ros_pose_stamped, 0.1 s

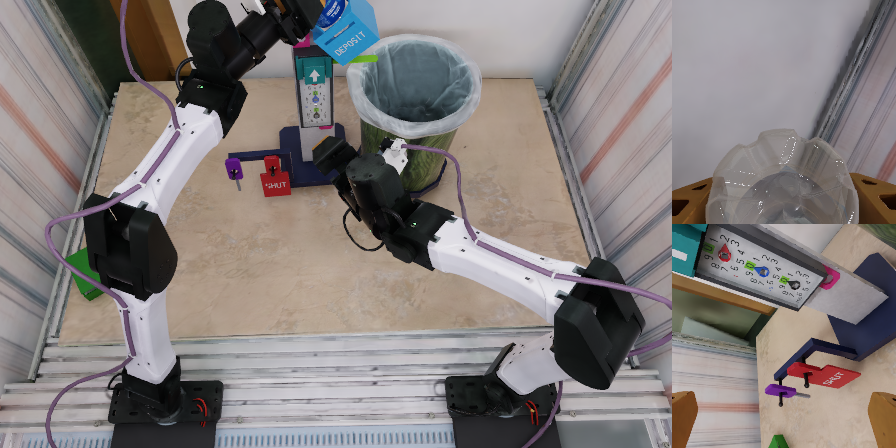R 349 -16 265, 85 37 -37, -13 -52 -84, 86. L 531 31 478, 69 -69 23, -71 -58 40, 54. Camera -168 -5 967, 49 0 -87, -2 -100 -1
right_pose: {position: {x: 0.3487, y: -0.0159, z: 0.2646}, orientation: {x: -0.773, y: 0.292, z: -0.405, w: 0.391}}
right_gripper: {position: 0.0859}
left_pose: {position: {x: 0.5310, y: 0.0308, z: 0.4780}, orientation: {x: 0.609, y: -0.110, z: 0.646, w: 0.447}}
left_gripper: {position: 0.0540}

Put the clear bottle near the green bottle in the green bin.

right_pose: {position: {x: 0.3487, y: -0.0161, z: 0.2645}, orientation: {x: -0.773, y: 0.292, z: -0.405, w: 0.392}}
right_gripper: {position: 0.0856}
left_pose: {position: {x: 0.5268, y: 0.0318, z: 0.4814}, orientation: {x: 0.599, y: -0.107, z: 0.659, w: 0.443}}
left_gripper: {position: 0.0483}
